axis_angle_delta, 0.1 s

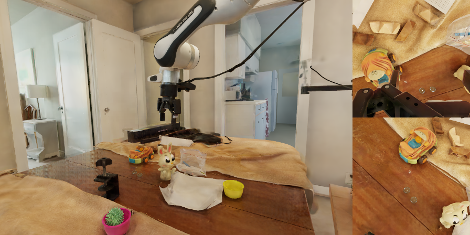R 695 -36 183, 7 3 -100, -95 30 -5, 89. Camera 194 547 294, 61 -78 -12, -79 -61 -3

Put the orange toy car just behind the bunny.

position: 4.4 0.8 -2.1; rotation: -0.12 -0.11 0.99 8.2
